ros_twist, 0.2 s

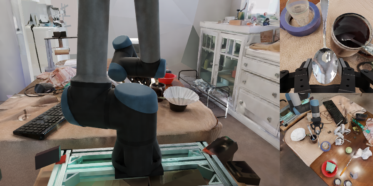R 489 -84 86, 42 -38 -83, -67 -74 0, 41. Camera -559 56 440, 93 -11 -34, -12 -99 0

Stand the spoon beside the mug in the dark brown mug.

twist: {linear: {x: -0.002, y: 0.011, z: 0.205}, angular: {x: 0.42, y: 0.24, z: -0.24}}
gripper: {position: 0.001}
